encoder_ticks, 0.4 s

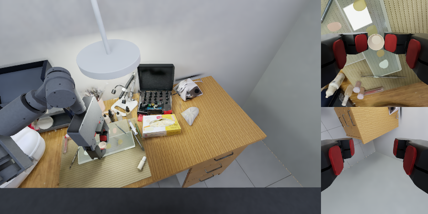R joints 129 43 95 100 -47 90 -81, 342 -504 479, 59 0 -81, 81 2 59, 106. L joints -129 -78 144 -102 -41 112 29, 491 296 28, 0 0 -100, -100 7 0, 8. Torso joints 579. Base. Head 0 50. Camera 136 2 758, 65 0 -76, 0 -100 0
3511,2532,3131,3184,1514,3068,1125,106,582,1163,3691,889,1584,3325,2376,8,579,0,0,2048,2048,2613

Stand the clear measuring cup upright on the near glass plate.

3511,2532,3131,3184,1514,3068,1125,106,586,1164,3692,891,1586,3322,2377,11,579,0,0,2048,2048,2612
